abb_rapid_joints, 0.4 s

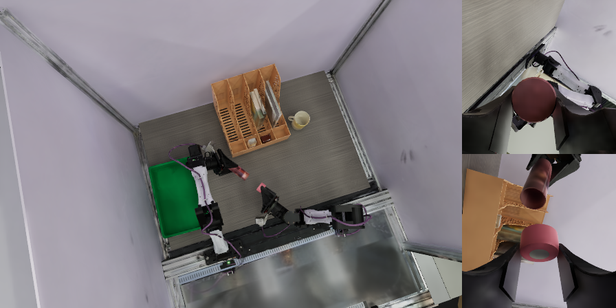R joints 74 99 32 64 39 -105, 237 39 177, 82 57 -6, -12 27 95, 44. L joints -2 125 104 -70 62 -15, 381 139 168, -4 -88 -47, 25 -46 85, 41. Camera 175 221 1534, 19 -6 -98, -30 -95 0
T_ROB_R: MoveAbsJ [73.9,99.2,31.6,63.6,39.0,-104.8], vmax, fine, tool0;
T_ROB_R: g_MoveTo 43.8;
T_ROB_L: MoveAbsJ [-1.7,124.8,104.3,-70.0,61.8,-15.1], vmax, fine, tool0;
T_ROB_L: g_MoveTo 41.2;

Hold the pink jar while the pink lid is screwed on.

T_ROB_R: MoveAbsJ [72.9,102.3,34.7,66.9,38.5,-106.1], vmax, fine, tool0;
T_ROB_R: g_MoveTo 0.0;
T_ROB_L: MoveAbsJ [-1.7,124.6,104.3,-74.8,65.1,-13.6], vmax, fine, tool0;
T_ROB_L: g_MoveTo 0.0;
